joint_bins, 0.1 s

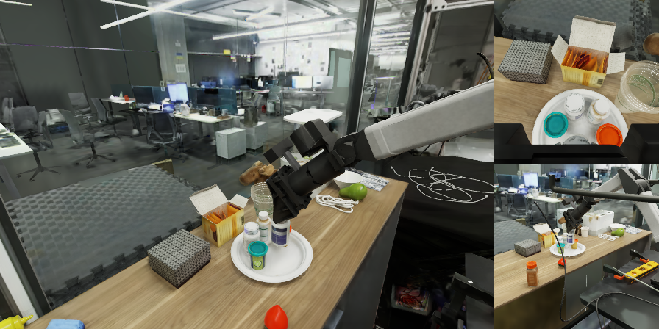R joints -3 129 100 -14 -11 -11, 577 -6 140, 72 15 -68, 21 -98 1, 37. Camera 300 416 472, 63 -69 -36, -75 -66 -2

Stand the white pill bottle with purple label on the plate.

128 131 133 125 127 127 0
